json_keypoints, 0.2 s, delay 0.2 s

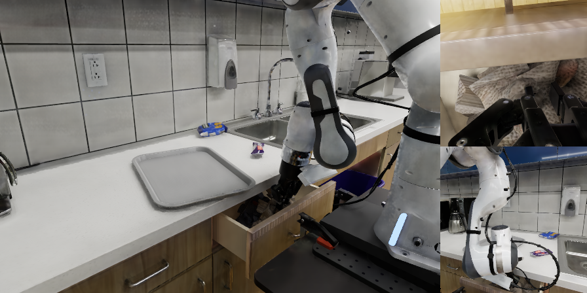R 369 -58 -89, 18 1 -98, 6 100 2, 24. Camera -122 649 397, 71 -63 -32, -67 -75 0
{"arm": {"points": [347.1, -59.3, 28.8, 367.8, -80.1, -89.6, 370.3, -35.7, -88.6]}}

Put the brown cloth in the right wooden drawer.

{"arm": {"points": [348.0, -58.7, 59.4, 360.7, -99.0, -60.1, 361.6, -16.9, -59.6]}}
